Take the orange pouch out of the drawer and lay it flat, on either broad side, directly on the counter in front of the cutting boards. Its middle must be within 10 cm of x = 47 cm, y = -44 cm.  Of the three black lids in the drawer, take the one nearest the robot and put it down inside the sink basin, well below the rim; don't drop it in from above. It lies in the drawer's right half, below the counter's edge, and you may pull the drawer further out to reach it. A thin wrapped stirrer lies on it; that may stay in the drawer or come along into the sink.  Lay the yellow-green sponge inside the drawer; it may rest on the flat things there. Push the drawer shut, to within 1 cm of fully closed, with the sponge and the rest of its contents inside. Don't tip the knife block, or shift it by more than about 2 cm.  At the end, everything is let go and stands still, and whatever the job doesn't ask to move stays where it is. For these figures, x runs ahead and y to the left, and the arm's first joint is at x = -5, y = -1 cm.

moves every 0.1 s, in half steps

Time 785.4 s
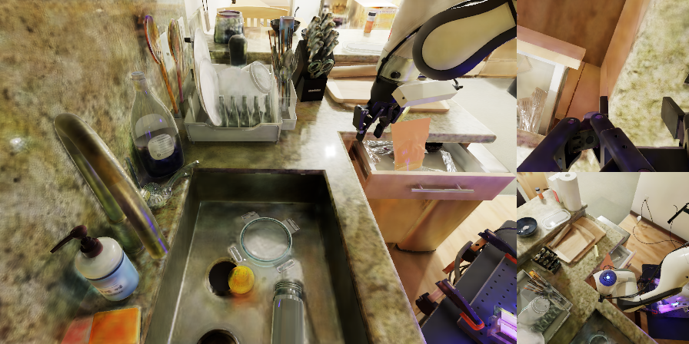C543 R578597391498600504405500469054e649474311

R552488570494534499500
R552492570494534499500
R553496572494534499500
R551500573494534499500
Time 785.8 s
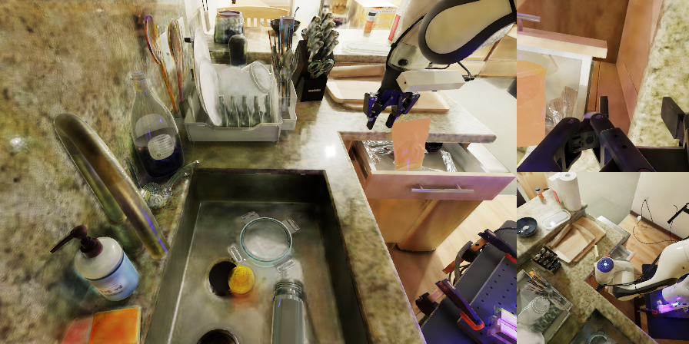C543 R588595401500600503401500487054e650475313

R551502574494534499500
R551504574494534499500
R552504576494534499500
R553504576494534501500
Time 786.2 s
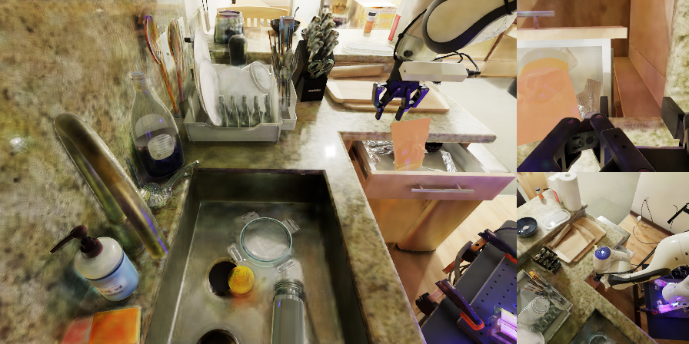C543 R598594411501600502400500505054e652476317

R553506576496534501500
R553506576496534501500
R553508576496534501500
R553508576494534501500
